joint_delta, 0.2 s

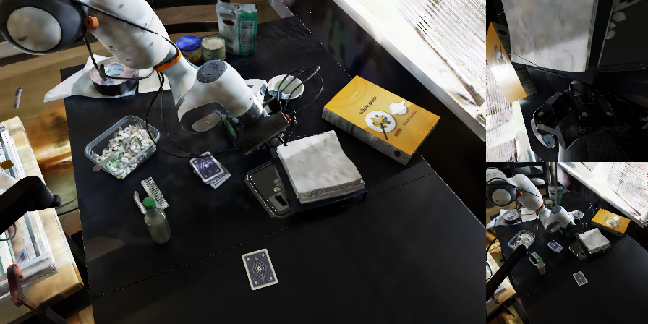R joints -14 54 -1 -102 2 186 -93, 716 -197 30, 47 -14 -87, -86 17 -49, 37. Camera 265 -736 844, 33 52 -79, 84 -54 -1

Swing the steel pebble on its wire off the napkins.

R500503499505502499504464
